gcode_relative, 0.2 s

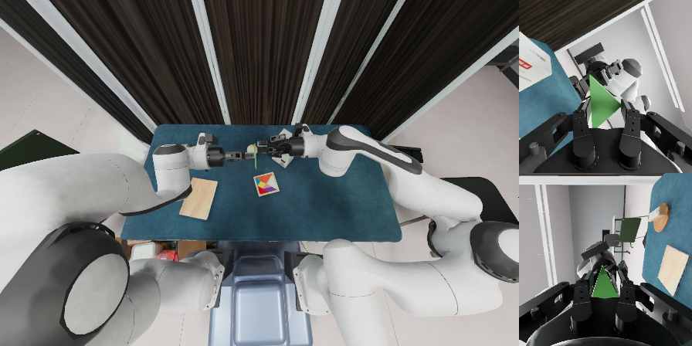R 451 2 336, -6 100 0, -1 0 -100, 36. L 410 41 340, 8 -100 0, -45 -3 89, 45. Camera 104 2 879, 40 1 -92, 3 -100 0

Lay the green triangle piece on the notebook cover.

T1 G91 G1 X-2.0 Y-27.6 Z-2.3 A-2.0 B0.1 C0.1 S36.5
T2 G91 G1 X-4.9 Y19.7 Z-13.5 A5.4 B-0.3 C-1.0 S4.6
